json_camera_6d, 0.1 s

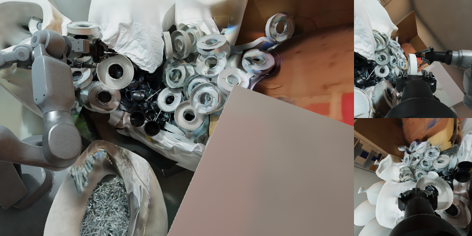R -257 -274 1008, 53 -12 84, -6 98 18, 4. L -364 -220 1013, 98 18 -1, -4 16 -99, 58. Camera 1119, 0 -45 -89
{"right": {"position": [-0.257, -0.274, 1.008], "rotation": [0.848, 0.147, -0.510, -0.061, 0.982, 0.181], "gripper": 0.004}, "left": {"position": [-0.364, -0.220, 1.013], "rotation": [0.172, -0.971, -0.167, -0.038, 0.163, -0.986], "gripper": 0.058}}

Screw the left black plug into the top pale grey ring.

{"right": {"position": [-0.257, -0.274, 1.009], "rotation": [0.848, 0.146, -0.510, -0.060, 0.982, 0.181], "gripper": 0.000}, "left": {"position": [-0.337, -0.212, 1.016], "rotation": [0.168, -0.974, -0.155, -0.060, 0.147, -0.987], "gripper": 0.050}}
